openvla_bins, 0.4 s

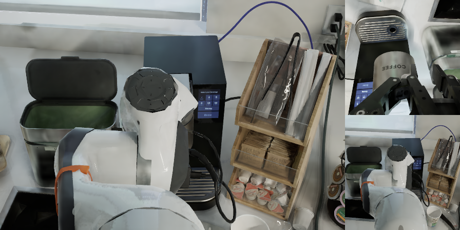R -53 66 933, -7 29 96, -100 -8 -4, 25. Camera 981, 0 -76 -65

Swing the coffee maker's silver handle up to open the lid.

145 125 142 152 130 121 0
